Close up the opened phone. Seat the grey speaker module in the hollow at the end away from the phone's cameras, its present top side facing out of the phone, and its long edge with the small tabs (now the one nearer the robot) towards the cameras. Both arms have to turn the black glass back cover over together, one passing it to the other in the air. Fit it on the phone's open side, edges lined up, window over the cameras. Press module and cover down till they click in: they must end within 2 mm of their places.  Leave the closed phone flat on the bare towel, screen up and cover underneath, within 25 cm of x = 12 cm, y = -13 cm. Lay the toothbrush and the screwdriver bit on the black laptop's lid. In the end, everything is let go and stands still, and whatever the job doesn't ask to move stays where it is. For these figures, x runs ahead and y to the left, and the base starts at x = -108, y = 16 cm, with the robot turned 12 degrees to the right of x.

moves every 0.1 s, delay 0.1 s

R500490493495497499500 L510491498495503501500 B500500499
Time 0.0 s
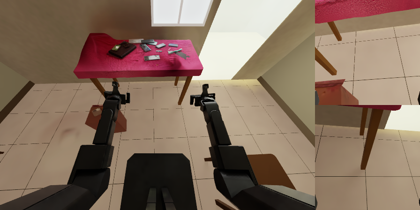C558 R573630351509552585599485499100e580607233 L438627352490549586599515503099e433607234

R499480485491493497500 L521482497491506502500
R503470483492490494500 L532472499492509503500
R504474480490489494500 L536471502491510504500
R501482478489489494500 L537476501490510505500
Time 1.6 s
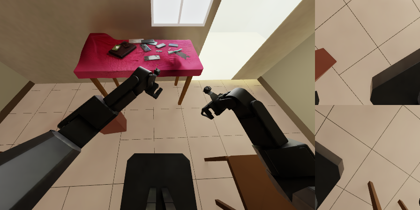C558 R573617315492597521576493565100e619584238 L492614342507598519580506440099e425579285

R503494491495492494500e525465517 L513503500493505506500
R499496487492492496500 L517508494490505504500e516477522
R499496489494492496500 L520500501493506504500
R502496492496494497500 L514493506497504503500
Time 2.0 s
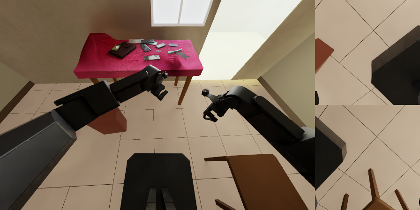C558 R573616310495599511569495572100e628571245 L499615341503600508574503433099e428566297

R501498492496495497500e511478511 L510503501496501502500e512483513
R500499493496495497500e509479512 L506509499496501503500e509483512
R502498494497495497500 L504506503499502503500
R501499494497496498500 L506505502498501502500
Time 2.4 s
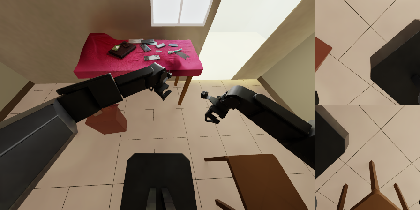C558 R574616307497600505566498575100e631564249 L502616340502600503572501431099e432560302

R500500493496496498500e506483510 L506506499497501502500e509486509
R501499495497496498500e507478513 L506506500e509482511
R506497497498496496500 L502502505501502503500
R502499497499498498500 L502501503
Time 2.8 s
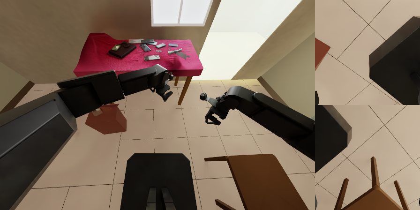C558 R574617305499600500562501578100e632560251 L504618340501600500571499430099e434557304

R499500498e501494504 L502502500e505494504
Re501494504 Le503494503
R501497499 L499499503
R500496500 L500498503
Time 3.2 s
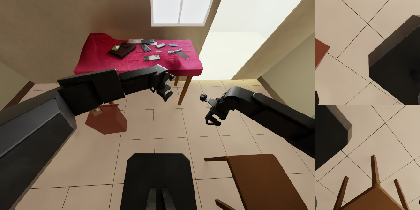C558 R574617305499600500562501578100e633559252 L504619339501600499571498429099e435556305

R500497500 L500499503
R500498501 L501499502
hold
hold
